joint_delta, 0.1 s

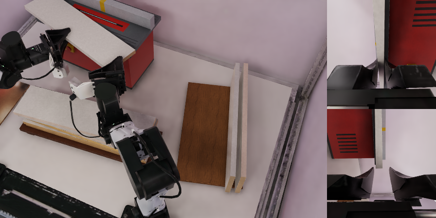R joints 44 82 36 46 17 -89, 357 -72 245, 89 46 0, 0 0 100, 44. L joints -16 90 41 47 26 91, 438 140 238, 75 -66 -1, 0 1 -100, 15. Camera -309 -439 1073, 55 18 -82, 31 -95 0

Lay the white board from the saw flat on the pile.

R455424451469462509498 L500500500500500500485
